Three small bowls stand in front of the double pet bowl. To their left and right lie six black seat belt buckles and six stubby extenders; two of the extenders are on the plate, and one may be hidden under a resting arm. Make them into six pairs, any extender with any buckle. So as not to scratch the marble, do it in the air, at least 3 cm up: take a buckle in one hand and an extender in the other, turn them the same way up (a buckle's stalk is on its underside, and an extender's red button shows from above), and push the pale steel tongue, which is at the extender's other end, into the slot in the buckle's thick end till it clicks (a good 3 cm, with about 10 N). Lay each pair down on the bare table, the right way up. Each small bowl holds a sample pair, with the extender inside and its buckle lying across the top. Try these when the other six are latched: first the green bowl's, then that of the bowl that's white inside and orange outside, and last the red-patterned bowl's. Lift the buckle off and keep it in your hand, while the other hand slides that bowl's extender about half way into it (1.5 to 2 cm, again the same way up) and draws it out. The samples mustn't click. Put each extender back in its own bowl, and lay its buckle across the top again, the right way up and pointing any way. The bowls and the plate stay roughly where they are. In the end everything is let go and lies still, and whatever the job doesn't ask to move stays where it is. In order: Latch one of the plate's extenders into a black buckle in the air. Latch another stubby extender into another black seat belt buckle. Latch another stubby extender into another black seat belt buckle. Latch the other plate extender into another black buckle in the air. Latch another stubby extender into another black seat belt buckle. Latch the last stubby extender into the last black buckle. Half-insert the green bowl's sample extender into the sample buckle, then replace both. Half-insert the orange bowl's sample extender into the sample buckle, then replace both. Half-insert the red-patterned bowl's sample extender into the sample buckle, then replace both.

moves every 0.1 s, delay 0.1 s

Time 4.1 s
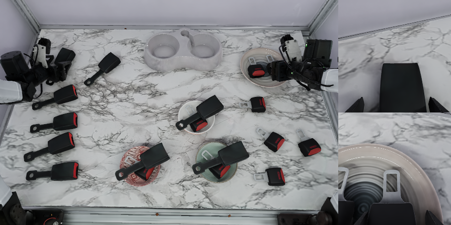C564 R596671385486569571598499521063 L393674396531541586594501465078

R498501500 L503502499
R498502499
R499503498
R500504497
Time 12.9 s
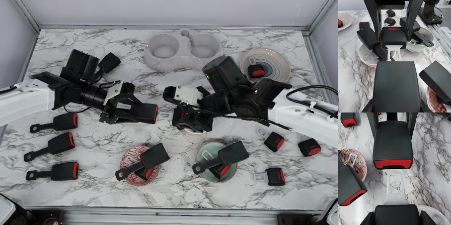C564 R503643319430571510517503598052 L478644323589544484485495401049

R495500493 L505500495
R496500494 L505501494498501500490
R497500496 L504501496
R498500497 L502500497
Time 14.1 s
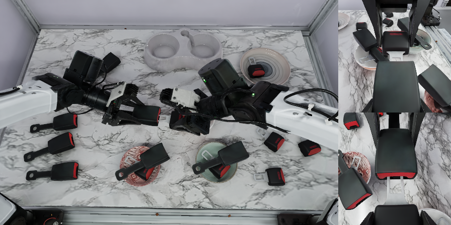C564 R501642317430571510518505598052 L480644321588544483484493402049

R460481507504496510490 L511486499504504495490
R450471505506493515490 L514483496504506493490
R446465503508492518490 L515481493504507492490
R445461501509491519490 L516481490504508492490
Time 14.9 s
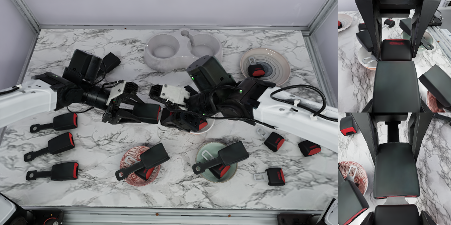C564 R495642320430571511519504598052 L480643323589543484485494401049

R528518492496500492490 L489514499496497506490
R543528490493502487490 L484518501495495508490
R536524491493502489490 L487513502497496506490
R527521493493502490490 L489509504497496504490
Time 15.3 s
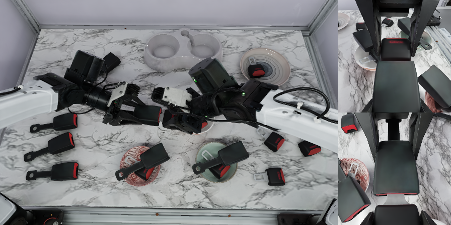C564 R497642318430571510518504598052 L481643321588544482483493402049

R524520496493503490490 L488509506497495504490
R525521495493503489490 L487509506497495504490
R525521495492503489490 L487509506498495504490
R525521495492503489490 L487509506498495504490
R525521495492503489490 L487509506498495504490
R525521495492502489490 L487509506498495504490
R524520495493502490490 L488509506498495504490
R524520496493502490490 L488509506498495504490
R503507497496500497490 L497499504501499500490
R483493500499498504490 L505489502504502496490
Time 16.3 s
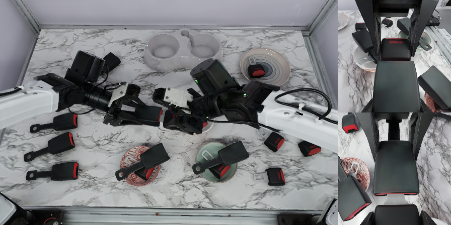C564 R497642318430571510519504598052 L481643321588544482483493402049

R488496500499498502490 L501495501502501498490
R494499500499498500490 L497501500500500500490
R495500502500499500523 L497501499
R495500502500499500523 L497501499
R495500502500499500522 L497501499
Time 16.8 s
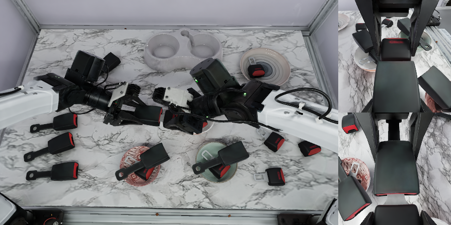C564 R497642318430571510519505598072 L481643321588544483484494402049

R495500502 L497501499
R495500502 L498501498
R495500502 L498501498
R496501502 L499501498
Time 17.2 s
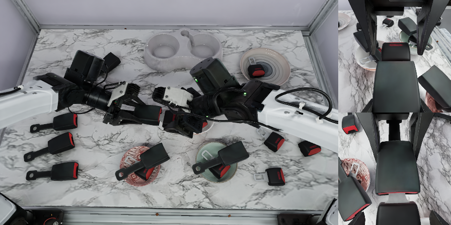C564 R496641319430570511519504598073 L480643322588544483484494401049

R512501497494503499500 L490503500500503499490
R528500493488506498500 L481506502501505498490
R553504491475519495500 L471512513503506496490
R574507488464530493500 L466515521506508493490
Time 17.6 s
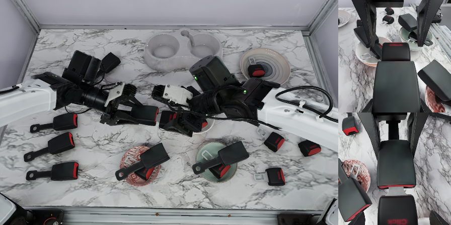C564 R498641319431571510521508597073 L476646323588545483484494401049

R588503487457543492500 L469523533509507490490
R591500485454550492500 L473528540512507489490
R587500481454554492500 L482533537512505489490
R583502477454556492500 L488536532512504489490
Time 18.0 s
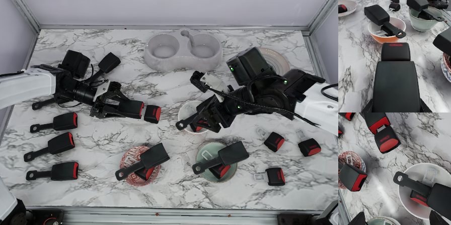C564 R522640320439578511558535574073 L465659335588545484483499401049

R578508472455556494500 L494533513506503491490
R574511469456557494500 L498530501501502493490
R570516465457557495500 L501514497498501494490
R566518463458558496500 L503503494495501495490
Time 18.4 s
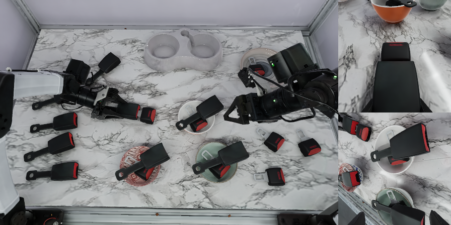C564 R544638316447584511584551518073 L460673339589544486483503402049

R562524459459558497500 L503497493495501496490
R558528457459559497500 L503496494495501496490
R553532454460559498505 L503496494495501496490
R548535452460559498505 L503496494495501496490
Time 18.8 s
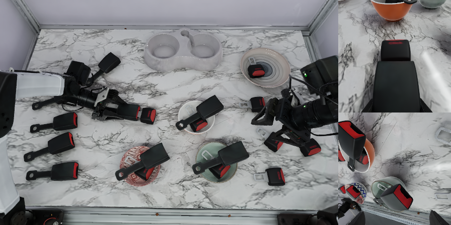C564 R563643307454588509573544447075 L460674339589544486483503402049

R543539450461559499505 L503496494495501496531
R538541450462559499500 L503497494495501496530
R531542456467556500500 L503483499498501497529
R526542462472553501500 L502473504501500499500
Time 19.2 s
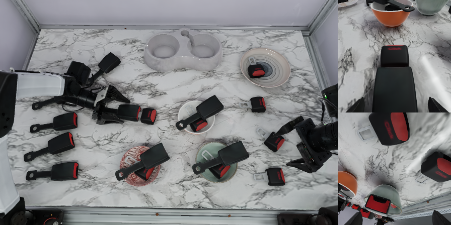C564 R574651296457590506536524410079 L461672338591539484482501402077

R517538465478537500500 L497471504501500504500
R510533468483523500500 L493470502502499507500
R504523476488511500500 L476474497502496511500
R502516483491506500500 L461482492503493515500
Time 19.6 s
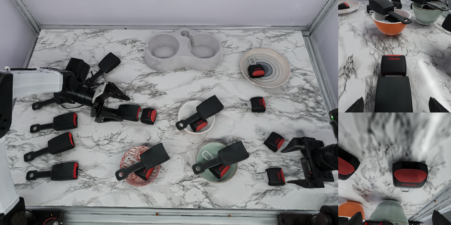C564 R579661287458590504501505400079 L461665338591537482482498402078

R502510487494504500500 L436492486503488520500
R501509488494503500500 L418502478501485524500
R501509487494502500500 L408506467500483526500
R501509487494502500500 L406505461500483526500
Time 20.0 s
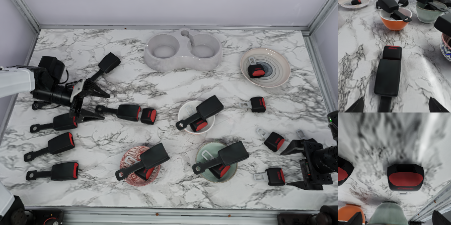C564 R579662287458591504500504400079 L441659335589546498499497400078

R501508488495501500500 L412507448499483526500
R501504492496501500500 L418508440498484525500
R501501496 L430516435497483524500
R500500498 L438521434496483522500
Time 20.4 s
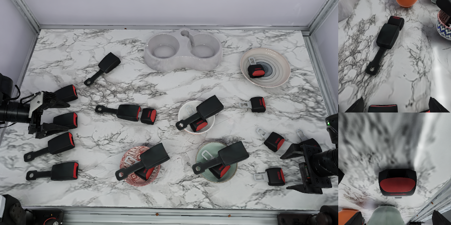C564 R579663285458591501499501400079 L418657324581557517520500402078

R500500498 L459524446495486518500
R500500498 L475523460494489513500
R500500498 L488520476494496510500
L493517485494499509500
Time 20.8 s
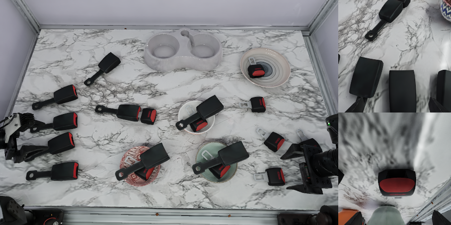C564 R579663285458591501498500400079 L406659310571563530538501408078

L491514491495500509500
L492514491496501509500
L492514491496501509500
L492514491495501509500
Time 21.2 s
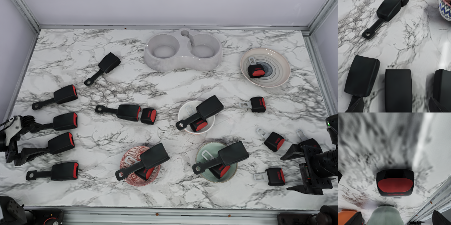C564 R579663284458591500498500400079 L406660310571564530538501408078

L493512492496501508500
L493509494497501507500
L495507496498500506500
L497504497499500504500
